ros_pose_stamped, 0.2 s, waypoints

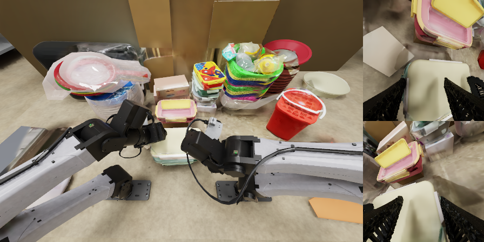R 180 -57 118, 80 17 -58, -11 -90 -42, 74. L 181 107 120, 51 -33 -80, 8 -90 42, 74. Camera -86 1 553, 62 1 -78, 1 -100 -1
right_pose: {position: {x: 0.1803, y: -0.0568, z: 0.1183}, orientation: {x: -0.877, y: 0.147, z: -0.425, w: 0.169}}
right_gripper: {position: 0.0740}
left_pose: {position: {x: 0.1809, y: 0.1073, z: 0.1202}, orientation: {x: 0.943, y: 0.094, z: 0.248, w: 0.200}}
left_gripper: {position: 0.0741}

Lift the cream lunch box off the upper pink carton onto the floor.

right_pose: {position: {x: 0.1834, y: -0.0526, z: 0.1254}, orientation: {x: -0.873, y: 0.146, z: -0.426, w: 0.185}}
right_gripper: {position: 0.0826}
left_pose: {position: {x: 0.1971, y: 0.1156, z: 0.1326}, orientation: {x: 0.939, y: 0.091, z: 0.287, w: 0.166}}
left_gripper: {position: 0.0828}
